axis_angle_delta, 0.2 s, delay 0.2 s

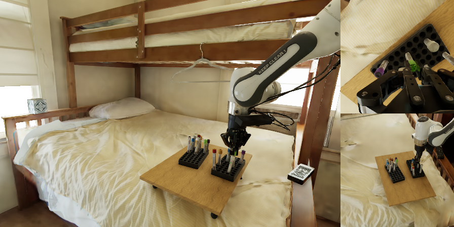R 513 -104 296, 0 0 -100, 47 88 0, 15. Camera 194 599 617, 69 -69 -22, -70 -71 3

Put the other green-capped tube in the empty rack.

position: 0.0 -0.1 0.3; gripper: 3.4
